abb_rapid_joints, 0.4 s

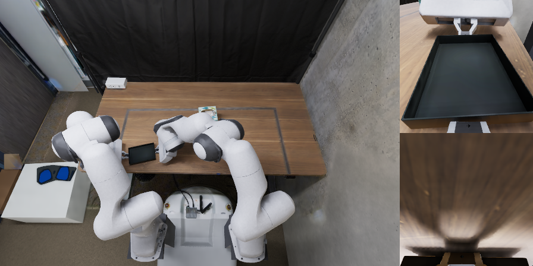R joints 27 51 20 -102 85 154 84, 436 259 19, -10 75 -66, -99 -15 -2, 0. L joints 26 39 14 -123 -58 112 -149, 400 442 18, 14 -76 -64, -98 -17 -1, 0. Camera -148 -31 1191, 52 2 -86, 1 -100 -2
T_ROB_R: MoveAbsJ [27.4,51.0,20.1,-101.8,85.3,154.1,83.6], vmax, fine, tool0;
T_ROB_R: g_MoveTo 0.0;
T_ROB_L: MoveAbsJ [25.7,38.6,14.0,-123.1,-57.6,112.5,-149.0], vmax, fine, tool0;
T_ROB_L: g_MoveTo 0.0;

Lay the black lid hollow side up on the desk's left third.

T_ROB_R: MoveAbsJ [27.6,52.8,20.8,-98.7,84.2,151.3,85.7], vmax, fine, tool0;
T_ROB_L: MoveAbsJ [25.1,39.4,12.7,-123.2,-59.1,112.5,-149.4], vmax, fine, tool0;
